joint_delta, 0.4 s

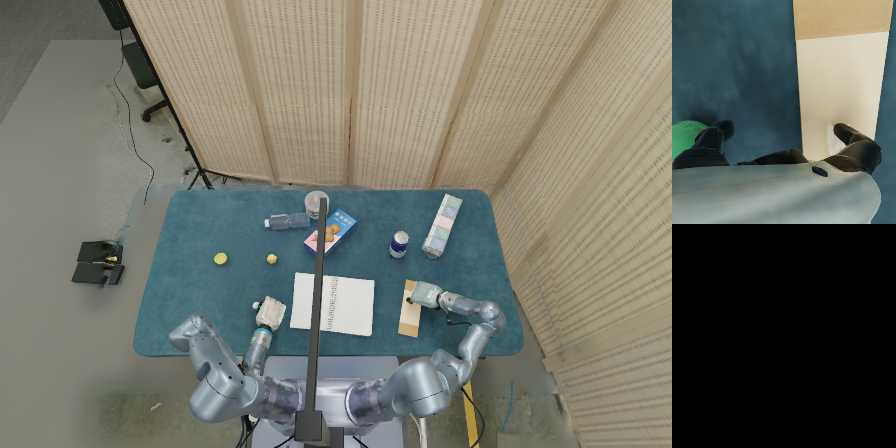R joints 19 -116 -41 55 -117 88 72, 345 -349 30, -9 -28 -96, 30 91 -29, 88, tips -9 82 128, -23 157 130, -26 79 87, -42 74 79, -59 69 77. L joints -42 -104 16 -110 43 103 75, 299 203 60, 21 23 -95, 83 -55 5, 23, tips 2 93 115, 21 118 144, 30 69 105, 44 68 91, 58 62 77. Camera -109 -31 1384, 51 1 -86, 1 -100 0

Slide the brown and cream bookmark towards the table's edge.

R495504491501510496502505t500501500i500499500 L523400533634497533560477t500500501i500500500m500500500
